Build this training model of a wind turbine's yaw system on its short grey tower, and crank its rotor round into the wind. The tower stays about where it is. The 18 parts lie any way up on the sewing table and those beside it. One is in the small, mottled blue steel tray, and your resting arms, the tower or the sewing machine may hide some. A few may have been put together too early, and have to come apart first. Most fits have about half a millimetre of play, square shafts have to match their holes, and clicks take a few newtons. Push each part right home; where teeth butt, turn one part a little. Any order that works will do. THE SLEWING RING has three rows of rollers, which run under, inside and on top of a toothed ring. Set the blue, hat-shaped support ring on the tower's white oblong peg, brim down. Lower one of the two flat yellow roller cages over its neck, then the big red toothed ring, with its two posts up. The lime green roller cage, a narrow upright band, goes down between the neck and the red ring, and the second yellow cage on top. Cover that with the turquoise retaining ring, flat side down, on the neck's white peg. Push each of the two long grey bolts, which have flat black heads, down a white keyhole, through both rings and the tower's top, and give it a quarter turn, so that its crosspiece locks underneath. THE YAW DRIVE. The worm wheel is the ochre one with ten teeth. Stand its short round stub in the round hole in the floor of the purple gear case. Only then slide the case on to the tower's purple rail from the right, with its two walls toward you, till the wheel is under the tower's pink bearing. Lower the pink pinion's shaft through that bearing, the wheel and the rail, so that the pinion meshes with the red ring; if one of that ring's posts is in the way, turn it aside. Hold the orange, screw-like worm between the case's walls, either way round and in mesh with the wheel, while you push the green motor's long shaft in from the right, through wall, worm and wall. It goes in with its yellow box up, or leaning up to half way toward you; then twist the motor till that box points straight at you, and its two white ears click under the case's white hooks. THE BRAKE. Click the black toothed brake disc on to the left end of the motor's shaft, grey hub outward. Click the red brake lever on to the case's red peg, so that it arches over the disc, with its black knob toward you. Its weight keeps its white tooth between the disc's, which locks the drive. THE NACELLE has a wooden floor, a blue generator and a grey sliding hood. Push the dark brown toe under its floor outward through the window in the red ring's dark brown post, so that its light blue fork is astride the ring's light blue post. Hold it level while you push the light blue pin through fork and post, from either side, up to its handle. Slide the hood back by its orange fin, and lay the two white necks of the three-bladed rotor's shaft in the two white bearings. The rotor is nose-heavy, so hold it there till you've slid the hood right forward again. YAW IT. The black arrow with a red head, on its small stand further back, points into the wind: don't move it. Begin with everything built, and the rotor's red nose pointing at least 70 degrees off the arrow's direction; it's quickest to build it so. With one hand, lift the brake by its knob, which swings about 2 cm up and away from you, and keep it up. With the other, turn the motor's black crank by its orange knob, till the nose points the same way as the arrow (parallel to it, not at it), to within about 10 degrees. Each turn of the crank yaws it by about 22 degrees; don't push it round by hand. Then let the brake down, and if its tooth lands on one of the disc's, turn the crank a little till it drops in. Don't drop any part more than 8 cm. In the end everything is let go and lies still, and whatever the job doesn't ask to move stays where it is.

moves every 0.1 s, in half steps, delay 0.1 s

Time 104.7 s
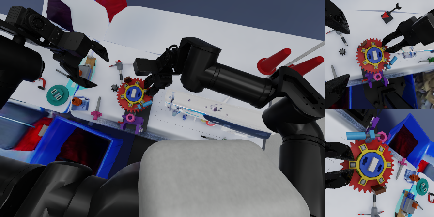C578 R477669308451586487475500597019e577598269 L445636312537592490462505408092e376596249

hold
hold
hold
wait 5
R500500500500500500514
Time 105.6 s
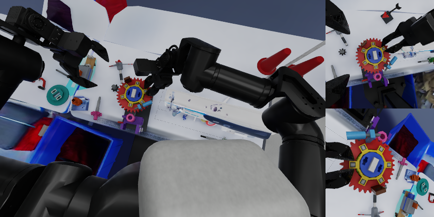C578 R477669308451586487475500597019e576598269 L445636312537592490462505408092e376596249

R500500500500500500509
R500500500500500500507
hold
hold
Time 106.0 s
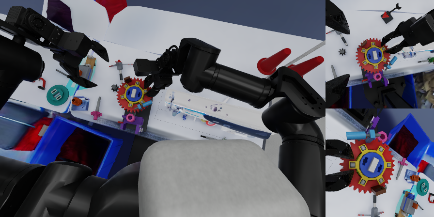C578 R477669308451586487475500597026e576598269 L445636312537592490462505408092e376596249

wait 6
L497502505500498500500e499504498
L485510523501490498500e501508496
L466522544500480494500e500512492
L444534561500472494500e501516489
L420548573500464494500e503520487
